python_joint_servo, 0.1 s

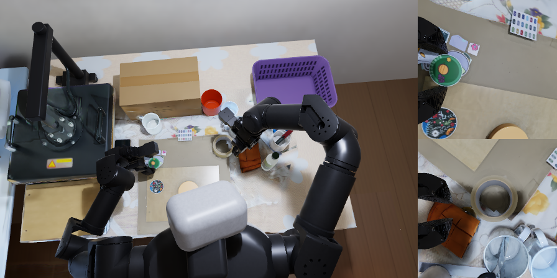R joints -116 -26 143 -102 -138 39 -22, 382 -163 105, 0 0 -100, 59 -81 0, 24. L joints -5 40 -21 -113 -33 41 -81, 374 220 38, 5 -34 -94, -99 -15 0, 52. Camera 77 -13 1296, 29 -2 -96, -9 -100 -1
right.servo_j([-2.033, -0.456, 2.491, -1.783, -2.400, 0.688, -0.377])
right.gripper.move(0.024)
left.servo_j([-0.092, 0.692, -0.369, -1.979, -0.583, 0.715, -1.422])
left.gripper.move(0.052)

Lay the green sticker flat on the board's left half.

right.gripper.move(0.023)
left.servo_j([0.000, 0.669, -0.381, -2.109, -0.643, 0.838, -1.403])
left.gripper.move(0.047)
